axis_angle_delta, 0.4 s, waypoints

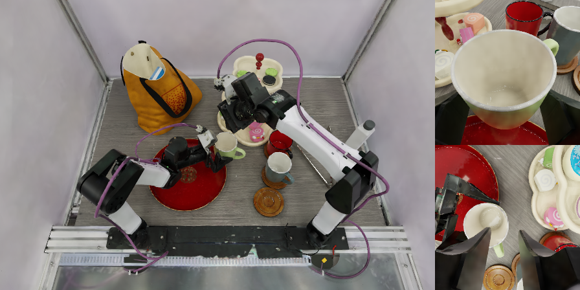R 318 -21 252, 49 45 -75, 68 -74 0, 34. L 287 5 125, 44 -89 -12, -90 -44 2, 80. Camera -176 13 961, 50 2 -87, 1 -100 -2

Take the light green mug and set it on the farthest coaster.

right position: 0.0 0.0 -1.5; rotation: -0.61 0.75 -0.25 2.1; gripper: 3.5
left position: 0.1 -0.1 1.2; rotation: -0.61 -0.79 -0.03 2.6; gripper: 5.3
